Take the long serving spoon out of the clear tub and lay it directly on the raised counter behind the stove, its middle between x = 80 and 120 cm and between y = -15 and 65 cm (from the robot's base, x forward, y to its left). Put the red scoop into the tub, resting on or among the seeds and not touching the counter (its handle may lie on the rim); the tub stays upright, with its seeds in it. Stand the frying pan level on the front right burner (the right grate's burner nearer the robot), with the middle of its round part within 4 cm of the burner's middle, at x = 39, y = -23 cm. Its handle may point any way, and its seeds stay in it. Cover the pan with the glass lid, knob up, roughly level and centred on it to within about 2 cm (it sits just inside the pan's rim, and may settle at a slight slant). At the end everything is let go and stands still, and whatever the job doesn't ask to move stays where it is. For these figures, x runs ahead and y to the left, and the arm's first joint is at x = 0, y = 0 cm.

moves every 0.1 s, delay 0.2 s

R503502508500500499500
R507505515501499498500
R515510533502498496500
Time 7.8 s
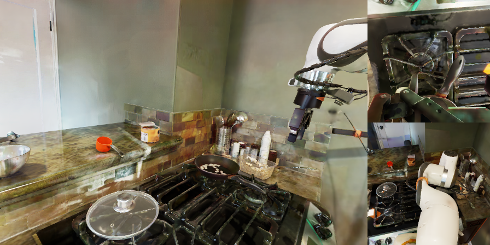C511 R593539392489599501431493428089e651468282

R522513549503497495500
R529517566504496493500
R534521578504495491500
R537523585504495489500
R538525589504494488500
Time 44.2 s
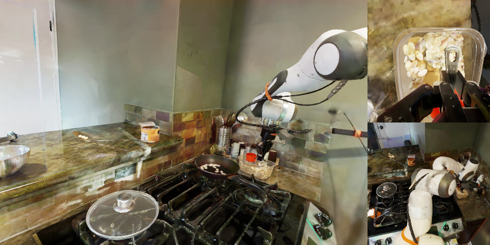C511 R605586472490599508423498436014e602474357

R503516507
R503517507
R503518507
R502516507
R502513506
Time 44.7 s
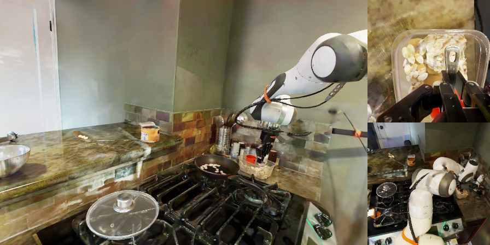C511 R605589472490599508423498436014e602476358

R502510506
R503508506
R503507506
R503507506
R502507505
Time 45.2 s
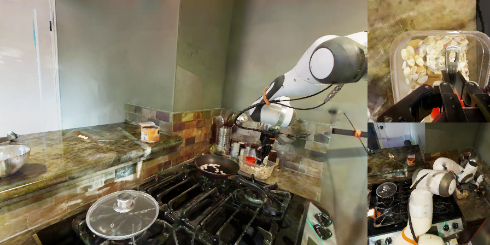C511 R605591472491599508423498436014e601476359

R501506504
R501504502
hold
hold
R500497501
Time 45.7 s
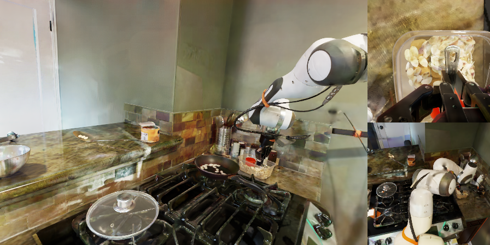C511 R606593473492599510423500436014e601477360

R499497501
R499497500
R499497500
R499498500
R499498500
R499498500
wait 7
R500500498499500501522
R500500498499500501522
R500499499500500501522
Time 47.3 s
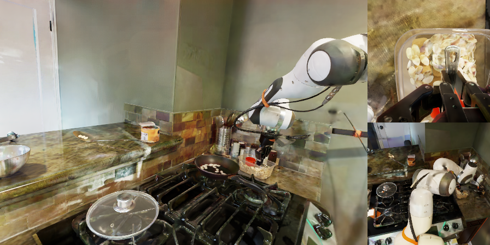C511 R606593474492599510423500436014e601477360

R500499499500500500513
hold
hold
hold
hold
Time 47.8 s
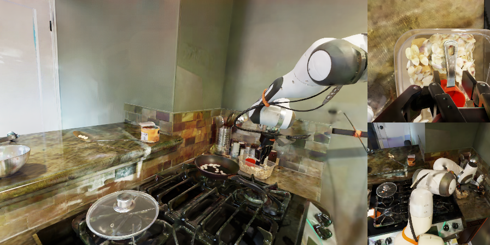C511 R606593474491599510423500436036e601477359

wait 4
R501493498
R502485497
R503469496
R505455494
R502442492
R498433490
R488438484498506501500
R480447479497509502500
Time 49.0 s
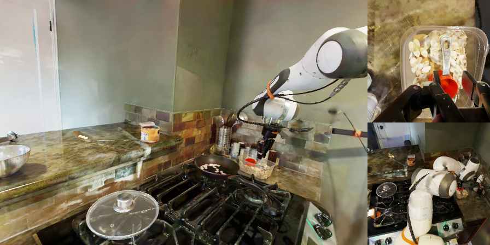C511 R606581472490599510424499435036e604473355

R470467470494517505500
R464484464491522507500
R459498457489527508500
R457505454488529510500
R455506452488531511500
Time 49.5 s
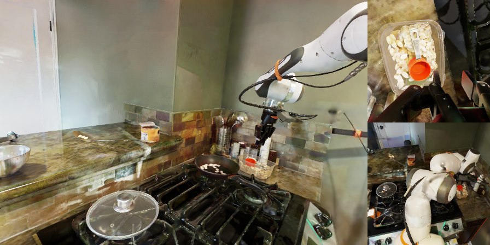C511 R597564464484599506416490446036e608466344

R454505451488531512500
R458503455489529512500
R461501460491527511500
R470500470494522508500
R478501479496518506500
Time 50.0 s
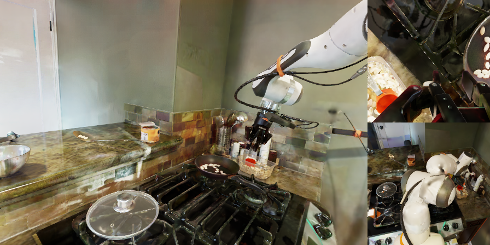C511 R581566448472596497406473478036e610462337

R487501488498512504500
R493501495500509503500
R497501500501507501500
R498501502501506501500
R497501503501505500500
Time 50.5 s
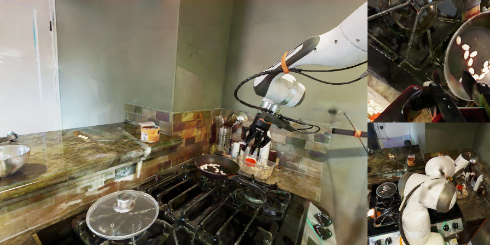C511 R575566440466594496406466492036e613460332

R497501504501505500500
R497501503501504500500
R499501502
hold
hold
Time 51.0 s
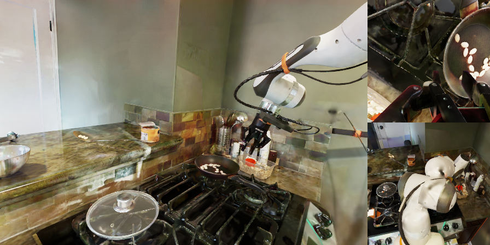C511 R574566441466594498406466496036e614460331

hold
hold
hold
hold
hold
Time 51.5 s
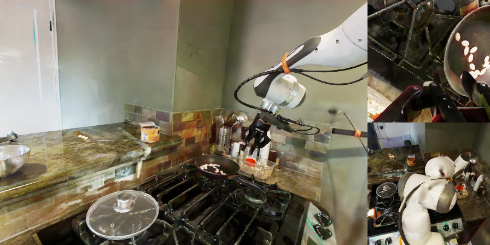C511 R574566441466594499406466497036e614460331

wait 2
R496512500
R492524500
R488535501
R488540503
R489540505
R493530507
R495525507
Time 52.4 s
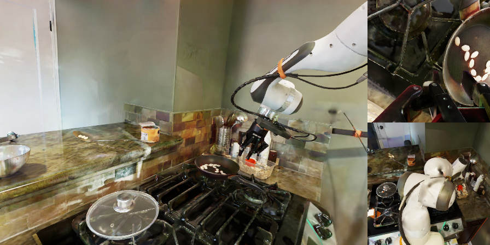C511 R571573439464593499407464499036e611461333

R495520507
R495518507
R496516506
R496516506
R496516506
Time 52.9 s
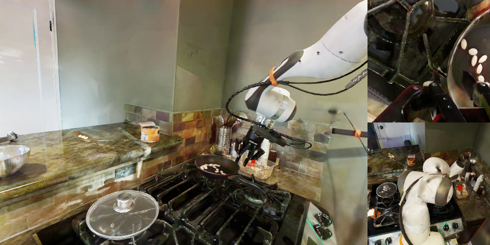C511 R569580439465594499406465499036e607463336

R496516506
R496516505
R497516505
R498513505
R499510505
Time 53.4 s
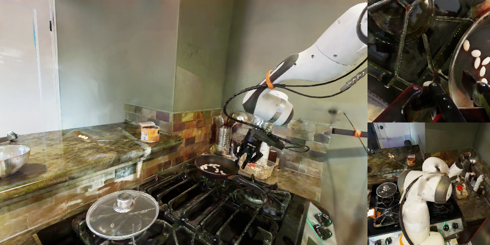C511 R567584440465594499406465499036e606464338

R499508505
R499507505
R499506505
R500505505
R500502505
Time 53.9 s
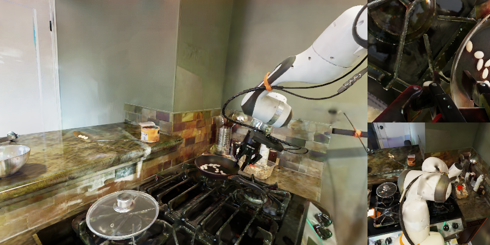C511 R567586440465594499406465497036e604464339

R500500504
R501498503
R501498501
hold
hold
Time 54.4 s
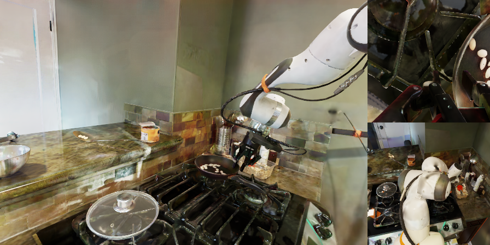C511 R567587441466594499406466497036e603465340

R499499498
R499499498
R499499498
R500499498
R500499498
R500499498
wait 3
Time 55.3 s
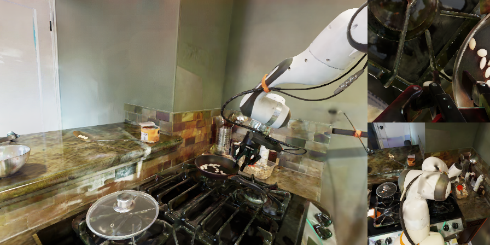C511 R567587441466594499406466497036e603465340

hold
R500499500500500500464
R500499500500500500464
R500499499500500500467
R501499499500500500477
R501500499500500500487
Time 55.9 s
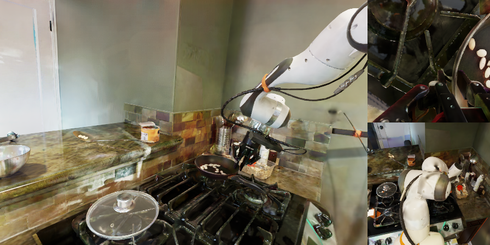C511 R567587441466594499406466497019e603465340

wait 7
R501493499
R501486499
R504478497
R506470495
R516471487
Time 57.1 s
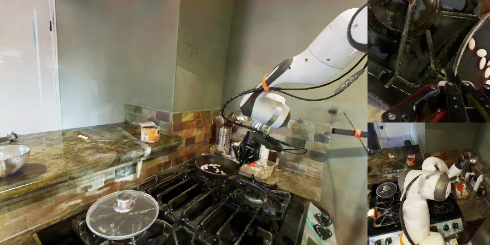C511 R567587441466594498406466496003e604465340

R526474479
R538481469
R545486462
R549488459
R549489458
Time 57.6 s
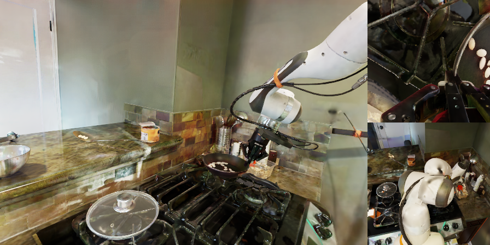C511 R577582437467595498406467496003e611462334

R547488460502500503497
R545488462502500503497
R538489467503500503497
R532490472503500503497
R520497481503500502497
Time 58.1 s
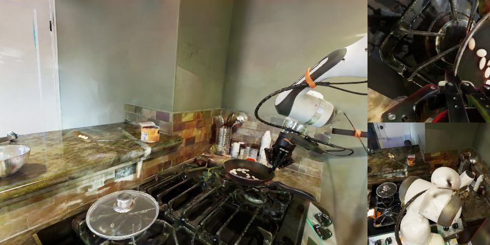C511 R597582423468595496405468498003e623458324

R511504488503500502497
R504509496503500501497
R501513502503500501497
R499511506503500501497
R498510509503501501497
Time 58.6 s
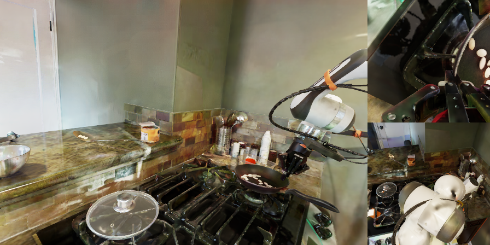C511 R605584415466594496406466498003e629458317

R498506511503501500497
R497503511503501500497
R497500511503501500497
R497500510503501500497
R498500510
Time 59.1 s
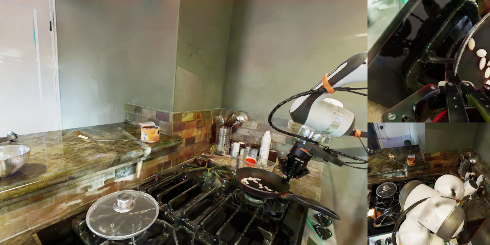C511 R605587414466594496406465497003e628458319

R498500510
R498500509
R499500506
R500500504
R501500503
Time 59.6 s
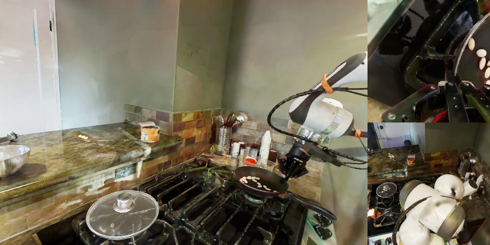C511 R604587416465594498406465497003e628458319

R501500503
R501500502
hold
hold
hold
